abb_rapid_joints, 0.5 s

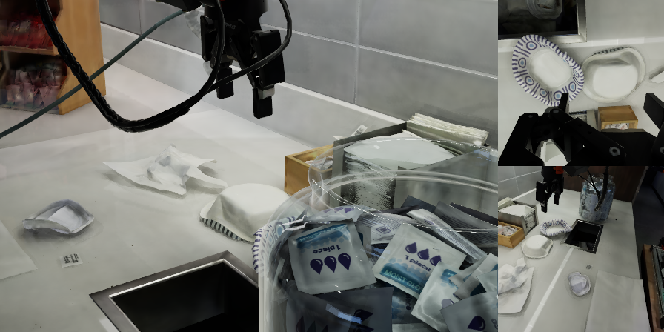R joints 8 10 0 -110 0 127 9, 622 99 185, 10 2 -99, 0 100 2, 87. Camera 228 -569 406, 48 80 -36, 86 -52 0
MoveAbsJ [8.5,10.3,0.3,-109.8,-0.3,127.4,8.6], vmax, fine, tool0;
g_MoveTo 87.3;

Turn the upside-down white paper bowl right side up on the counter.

MoveAbsJ [9.3,12.5,0.2,-107.0,-2.3,127.5,10.8], vmax, fine, tool0;
g_MoveTo 88.0;
